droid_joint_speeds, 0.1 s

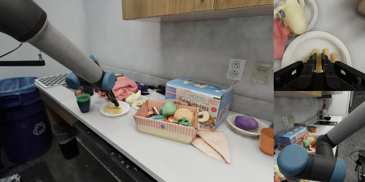R joints -158 -61 102 -148 -110 49, 597 300 52, 38 -22 -90, -49 -87 0, 11. Camera 167 -342 431, 63 68 -37, 73 -69 -2

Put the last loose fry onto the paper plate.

[-0.07, -0.04, 0.01, 0.01, 0.02, -0.06, 0.99]
